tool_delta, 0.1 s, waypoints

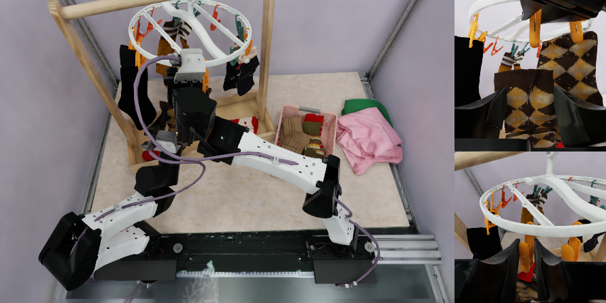R -137 496 493, -19 -9 98, 96 20 20, 22. L -158 607 461, 16 -54 83, 99 6 -15, 69. Camera 955, -4 88 48, 100 4 0

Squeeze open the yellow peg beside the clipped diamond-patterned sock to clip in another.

R500499500500499500495 L507503513498502498490
